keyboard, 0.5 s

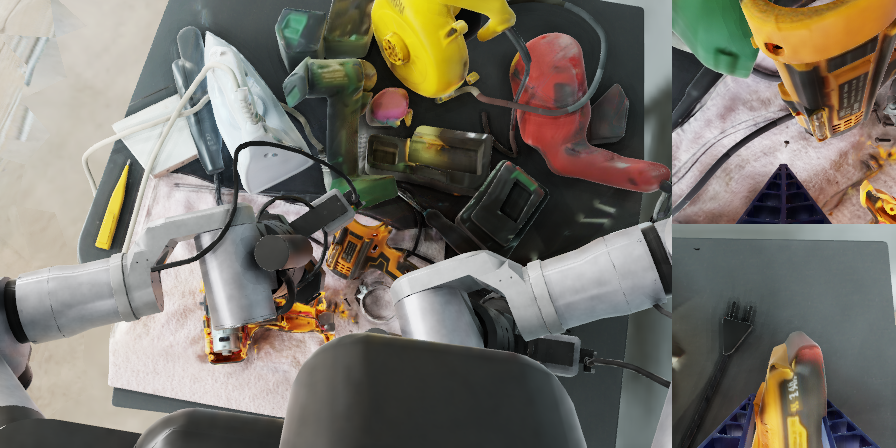R 218 1054 23, 50 87 -7, -12 -1 -99, 41. L -43 1104 161, 26 95 19, 59 0 -81, 0. Camera 1145, 0 98 18, 100 0 0

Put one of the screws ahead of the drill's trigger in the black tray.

R> f9 x41 L> f8 s1
